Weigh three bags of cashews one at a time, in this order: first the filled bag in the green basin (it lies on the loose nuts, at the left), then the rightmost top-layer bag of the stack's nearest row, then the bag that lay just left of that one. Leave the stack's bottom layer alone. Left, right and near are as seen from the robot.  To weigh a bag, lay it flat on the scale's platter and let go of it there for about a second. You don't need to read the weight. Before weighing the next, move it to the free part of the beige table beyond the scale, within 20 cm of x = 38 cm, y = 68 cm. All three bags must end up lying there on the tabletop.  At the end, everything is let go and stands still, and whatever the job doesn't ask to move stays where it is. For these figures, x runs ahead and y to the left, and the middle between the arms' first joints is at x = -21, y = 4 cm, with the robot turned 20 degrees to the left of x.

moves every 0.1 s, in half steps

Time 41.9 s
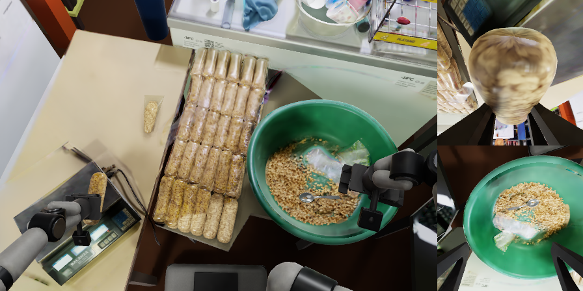C566 R587706311508600498405508530090e589644236 L402755322502587550400500504032e395653237

L436514493
L436512496
L438510500502496501490
L442514501
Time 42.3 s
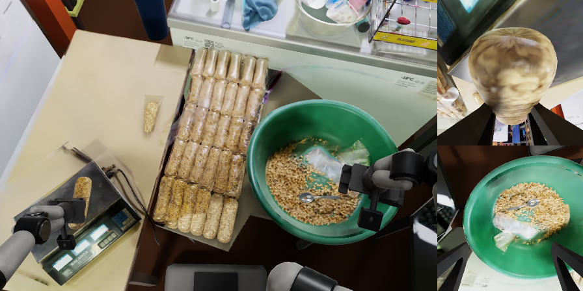C566 R587706311508600498405508530090e589644236 L389759320501587549400501501032e394654238

L448518503
L469514503
L476514503
L475514505
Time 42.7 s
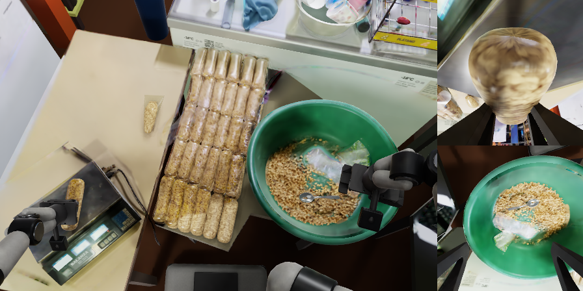C566 R587706311508600498405508530090e589644236 L383762320501587549400501501032e394655241

L471516504
L480510502
L489508504
L489506507
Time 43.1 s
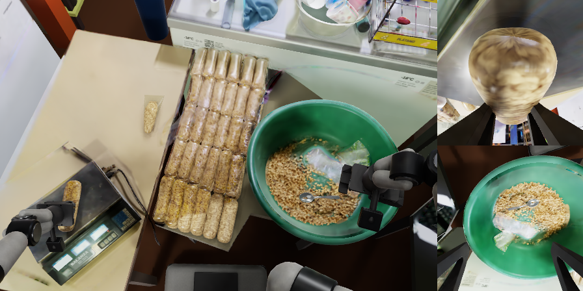C566 R587706311508600498405508530090e589644236 L380765319501587548400501501032e393657244

L485506506
L486506504
L488506505
L489504507
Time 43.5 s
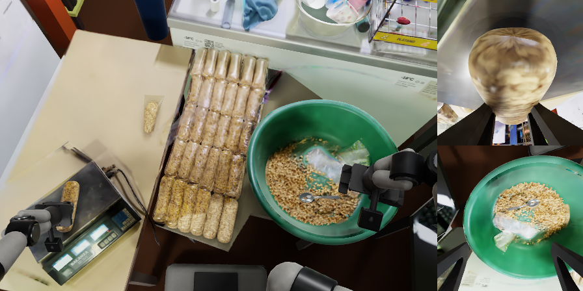C566 R587706311508600498405508530090e589644236 L378767319501588548400501501032e393658245

L490504505
L489504504
L490500505503498503527
L495498506504498501527
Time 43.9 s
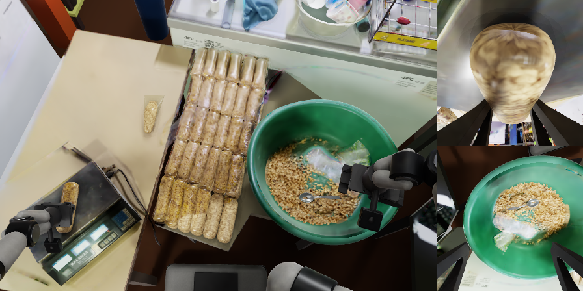C566 R587706311508600498405508530090e589644236 L377768319501587549400501501047e393659246

L496496505503500500518
L493496502
L494498500
L494498500
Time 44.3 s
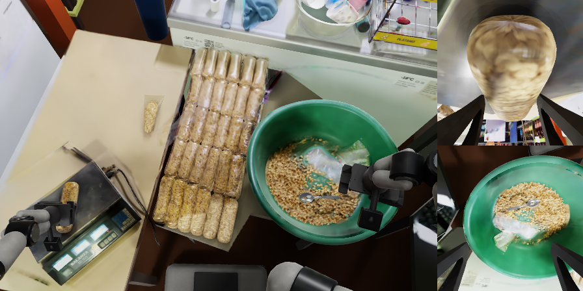C566 R587706311508600498405508530090e589644236 L377768320501587550400501501057e393659246

hold
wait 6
L499502486504500501500
L500504472510500501500
L501508456510500501500
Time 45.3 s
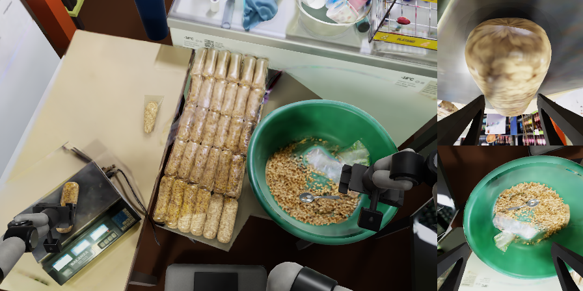C566 R587706311508600498405508530090e589644236 L376767318501584554400500501057e393658244

L499510452507498501500
L499504460510498501500
L500504463512500502500
L500506472504500501461
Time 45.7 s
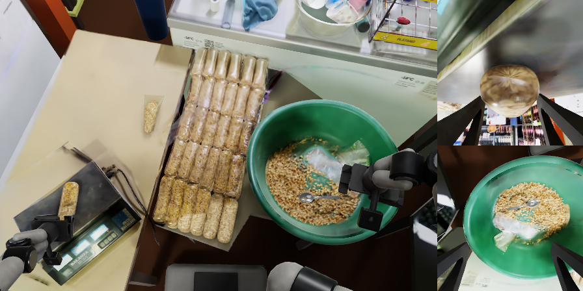C566 R587706311508600498405508530090e589644236 L376768310501580560400500501050e393658239

L499506486500498500461
L503502500500500500476
L503500500500500500487
L503500500500500500487
L502500501500500500487
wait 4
L508480515500496500490
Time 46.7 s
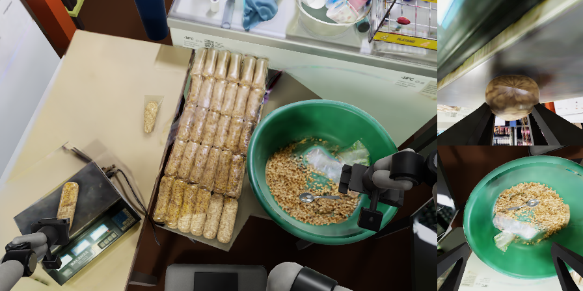C566 R587706311508600498405508530090e589644236 L376769309500581559400500500032e393657238

L513460532500494500490
L519434552503492500490
L511420564504488501490
L506448539504492501490
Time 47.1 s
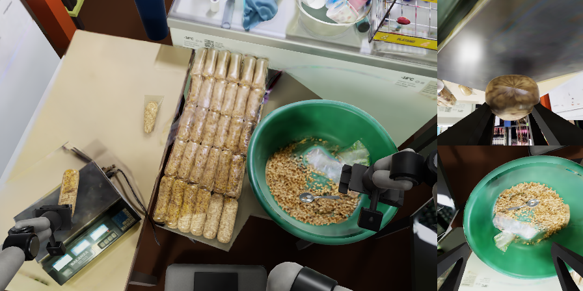C566 R587706311508600498405508530090e589644236 L380757319497580559400500495032e394655235

L498480514
L494500495
L494502495
L495502496
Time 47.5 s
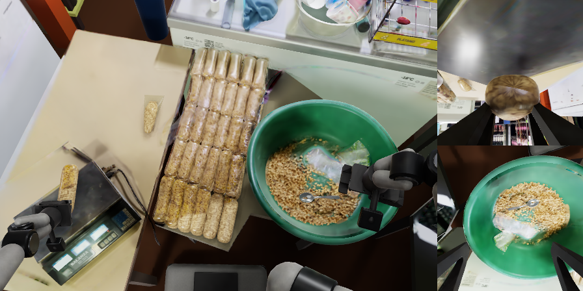C566 R587706311508600498405508530090e589644236 L380756320497580560400500495032e394654234

L495502496
L496500499
hold
hold
L509496521500496500490
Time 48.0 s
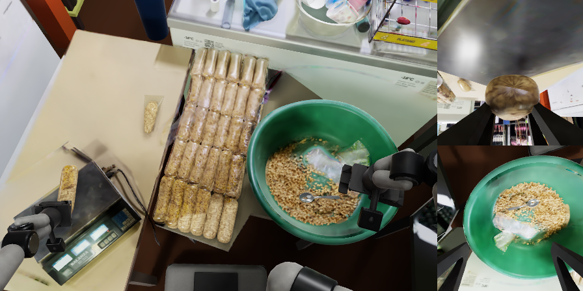C566 R587706311508600498405508530090e589644236 L380756319496580560400500493032e394654234

L516492540500494500490
L527488554500494500490
L532486561500494500490
L533488557498494499490
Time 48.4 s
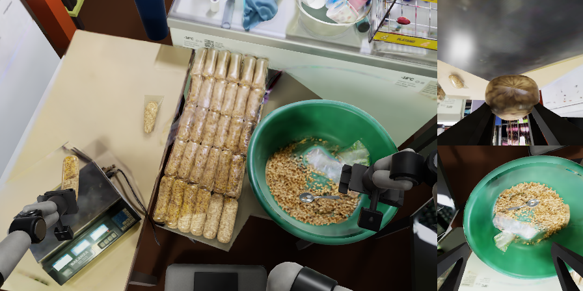C566 R587706311508600498405508530090e589644236 L383755328491581559401499486032e394654239

L533488557500496500490
L530488557500496500490
L530490554500494500490
L525490555500492500490
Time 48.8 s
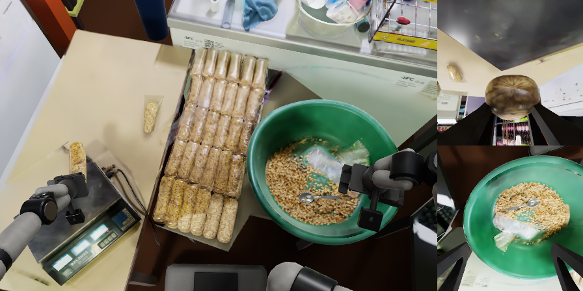C566 R587706311508600498405508530090e589644236 L389752339488580559402500481032e394655246

L526492553500494500490
L526494556500494500490
L527498554500492500490
L527504554500492500490
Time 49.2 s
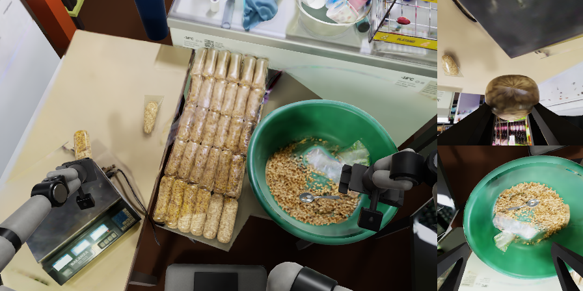C566 R587706311508600498405508530090e589644236 L393751350484580558403500474032e395657254

L526508556500492500490
L522512555500490500490
L523516556500488500490
L520524554500488500490
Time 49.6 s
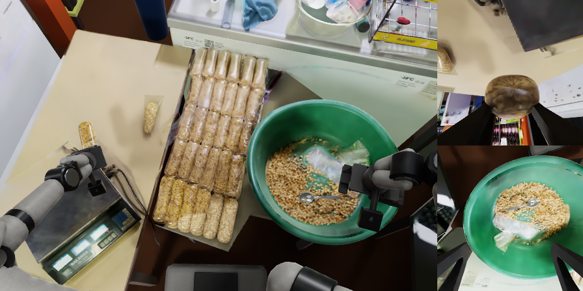C566 R587706311508600498405508530090e589644236 L396754360479581555406499466032e397661263

L520528554501490498490
L517534548501488498490
L515538547500488500490
L515540544500488500490
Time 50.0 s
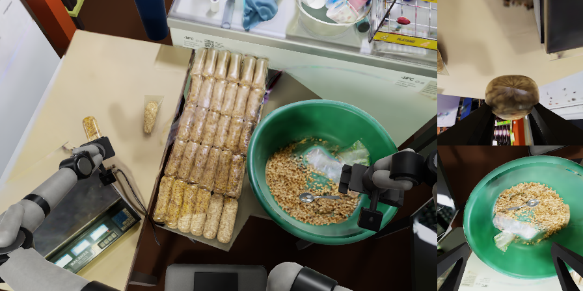C566 R587706311508600498405508530090e589644236 L397761369474581553410499457032e400667273

L515542541501488498490
L513544540501488498490
L511544540502488501490
L510546537502490501490
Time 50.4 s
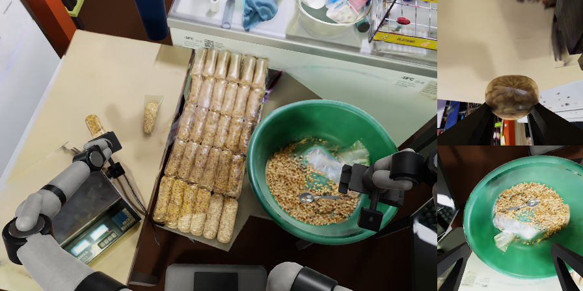C566 R587706311508600498405508530090e589644236 L398770376468580551414499448032e404676281

L512546536501492498490
L506546534501492498490
L503544531500494500490
L501546530502496501490
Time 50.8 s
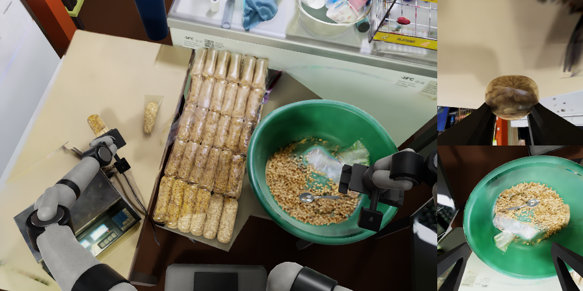C566 R587706311508600498405508530090e589644236 L397779382465580549418499442032e409685288

L504546527
L506546524501500498490
L506542521
L508532515
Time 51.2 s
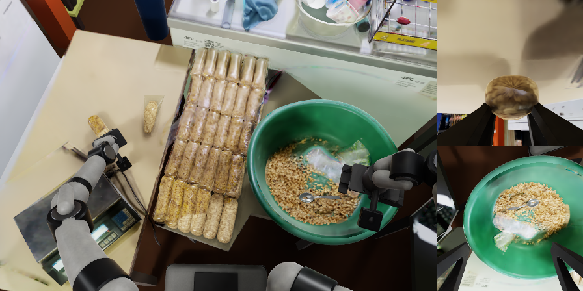C566 R587706311508600498405508530090e589644236 L395787386463580548420499440032e415693292

L510524513
L507520514500502497490
L505518512
L511516509
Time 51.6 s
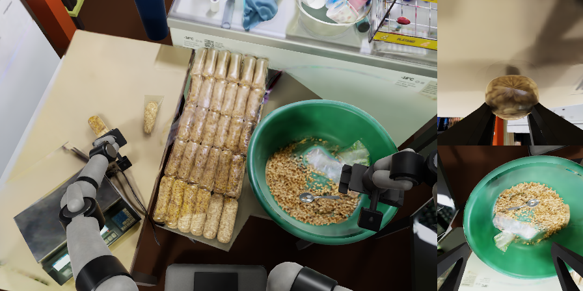C566 R587706311508600498405508530090e589644236 L393791388463580548420499440032e420697295

L514514509
L511512509
L509506508
L510504503501502498534
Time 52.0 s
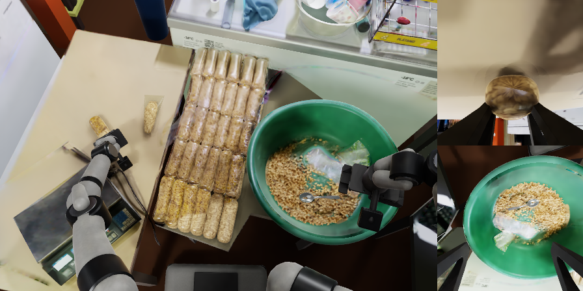C566 R587706311508600498405508530090e589644236 L394793388463580548420499440036e422699296

L510502503501502498534
L507500504501502498524
L507500504501502498505
L507500504
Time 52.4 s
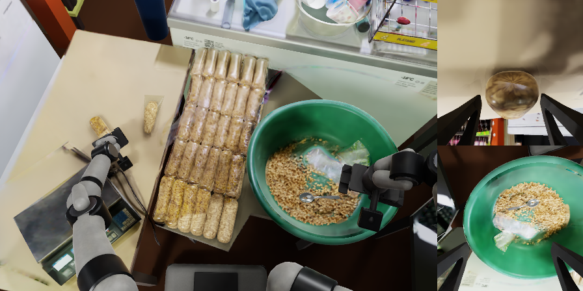C566 R587706311508600498405508530090e589644236 L394793388463580548420499440064e422699296

L507500504
L506500502
L502500501
L497500497
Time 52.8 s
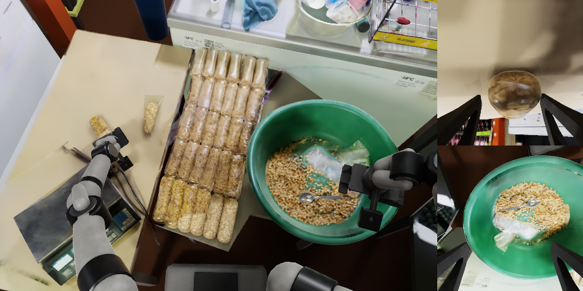C566 R587706311508600498405508530090e589644236 L394793389464580548420500441064e422699296

L492500494
L494500495
L490498497
L493498499
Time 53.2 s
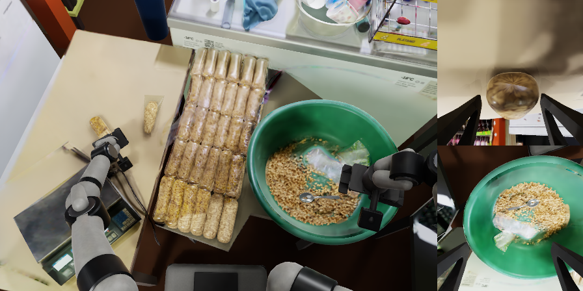C566 R587706311508600498405508530090e589644236 L394793388464580548419500441064e421699296

L496498499
hold
L496498499
hold
hold
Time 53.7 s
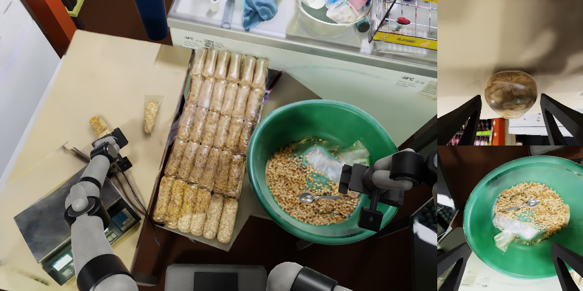C566 R587706311508600498405508530090e589644236 L394793388464580548419500441064e420697295

hold
L508474478
L516448459
L515418448499500502500
L508400447502502504500
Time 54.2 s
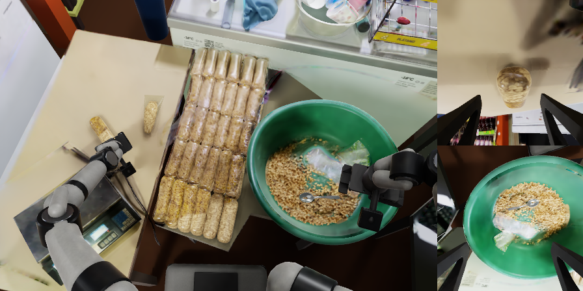C566 R587706311508600498405508530089e589644236 L401783379467581549417500444064e410686288

L532408443497512503486
L552422444494520500486
L564426446494522498494
L565426445494524498500
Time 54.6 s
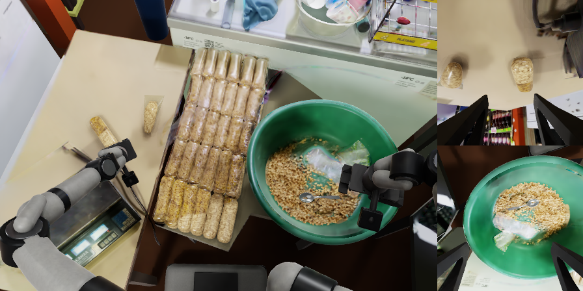C566 R587706311508600498405508530089e589644236 L414768367476583550410500457050e403670278

L551436452496520499500
L542446460496516502500
L537462463497514503500
L537474466499514502500
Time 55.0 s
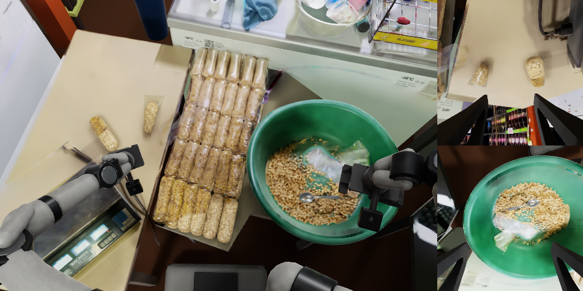C566 R587706311508600498405508530089e589644236 L424758358484584551405501468050e401661271

L534484466497512503500
L537490466497514503500
L541498464496514502500
L539502463496512502500
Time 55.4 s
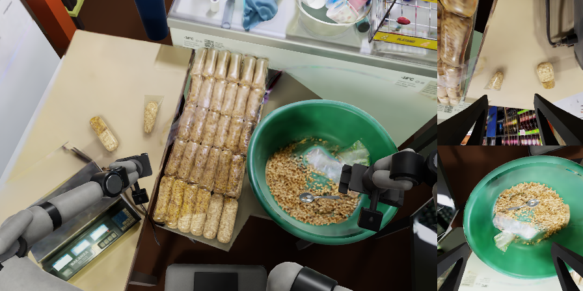C566 R587706311508600498405508530089e589644236 L433757351489586551403501477050e401658268

L538506464497512503500
L538510467500512503500
L537512468500510503500
L538512467499510502500
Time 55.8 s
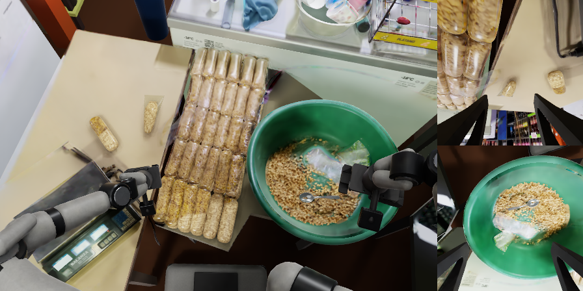C566 R587706311508600498405508530089e589644236 L441759343493586550401501485050e401658267

L543510468499512502500
L543510468500512503500
L544512469500512503500
L546514468500512503500
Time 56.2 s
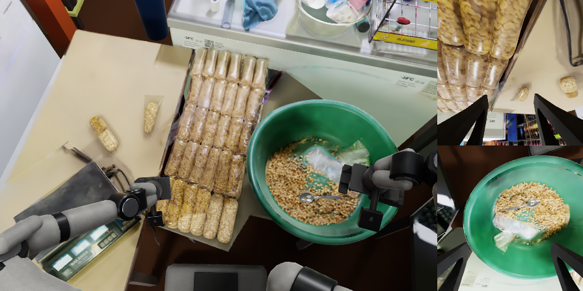C566 R587706311508600498405508530089e589644236 L450762336497587550400500493050e401659268

L544514469500512503500
L545514465499512502500
L545514465499512502500
L545514465499512502500
